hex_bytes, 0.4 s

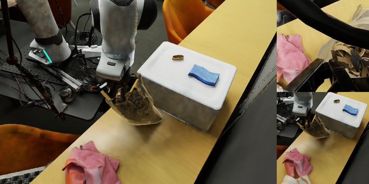R -72 499 358, -10 99 -9, 85 13 52, 31. Camera 683, 0 79 62, 100 0 0

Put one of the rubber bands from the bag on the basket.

8138167B6800800800A4A
